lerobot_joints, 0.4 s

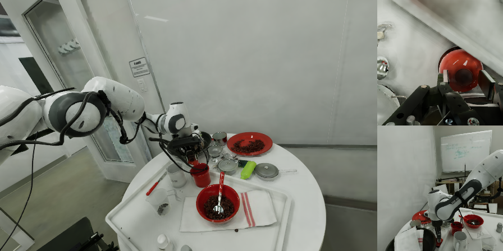R joints 6 61 7 -72 -7 132 -27, 726 140 45, 0 0 -100, -67 74 0, 42. Camera 290 -461 566, 57 72 -39, 70 -68 -24
{"j1.pos": 6.1, "j2.pos": 61.1, "j3.pos": 6.8, "j4.pos": -72.0, "j5.pos": -7.0, "j6.pos": 132.3, "j7.pos": -27.4, "grip.pos": 50}

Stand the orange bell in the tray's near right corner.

{"j1.pos": 5.9, "j2.pos": 60.7, "j3.pos": 6.9, "j4.pos": -72.7, "j5.pos": -6.7, "j6.pos": 132.3, "j7.pos": -27.6, "grip.pos": 3}
